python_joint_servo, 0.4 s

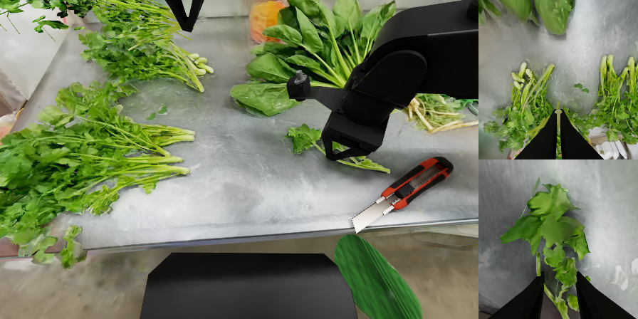R joints -101 39 115 -129 -95 -26 68, 419 -137 18, 0 1 -100, 88 -48 -1, 34. L joints 118 -22 -119 86 102 -46 -77, 553 104 149, 4 13 -99, -98 21 -1, 3. Torso joints 220. Base. Camera 220 24 318, 50 1 -86, 1 -100 0
right.servo_j([-1.764, 0.687, 2.010, -2.250, -1.665, -0.445, 1.187])
right.gripper.move(0.034)
left.servo_j([2.059, -0.388, -2.072, 1.504, 1.779, -0.806, -1.346])
left.gripper.move(0.003)
torso.move(0.220)
base.move(0.000, 0.000, 0.000)

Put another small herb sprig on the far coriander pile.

right.servo_j([-1.734, 0.687, 1.995, -2.250, -1.642, -0.449, 1.203])
right.gripper.move(0.018)
left.servo_j([1.987, -0.277, -2.074, 1.195, 1.813, -0.957, -1.388])
left.gripper.move(0.000)
base.move(0.000, 0.000, 0.001)
